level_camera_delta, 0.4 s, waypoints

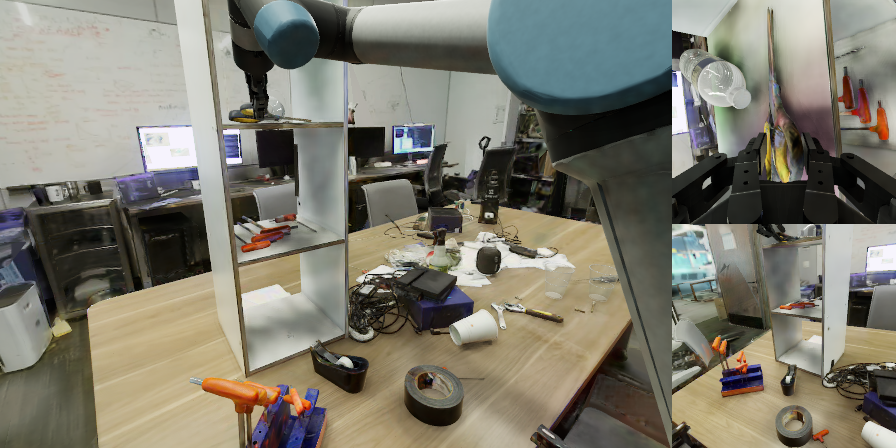R -169 -39 742, -19 67 72, 27 74 -62, 32. Camera 613, 0 30 96, 100 1 0

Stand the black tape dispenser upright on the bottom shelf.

R552443436500500500499
